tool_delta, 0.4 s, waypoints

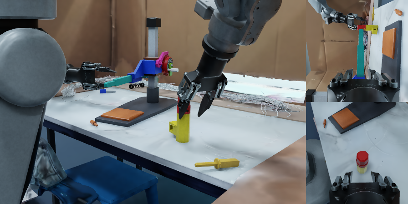R 85 197 687, -22 86 45, 90 1 43, 49. L -123 166 989, 90 0 -43, -1 100 -2, 38. Camera 272, 0 24 97, 100 -1 0

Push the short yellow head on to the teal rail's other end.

R504501555500499499501 L501501547500500501501
